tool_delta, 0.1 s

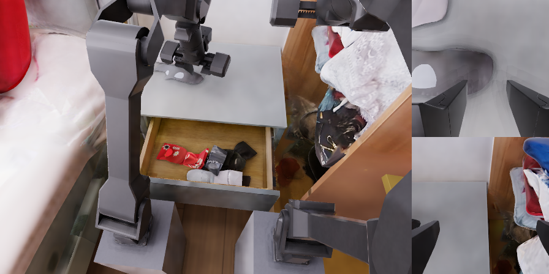R 207 264 442, 9 64 76, 99 -1 -11, 86. L -22 515 563, 10 97 24, 93 -1 -36, 35. Camera 879, 0 84 55, 100 0 0

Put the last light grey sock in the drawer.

R500500500500500500499 L501501509500500501501
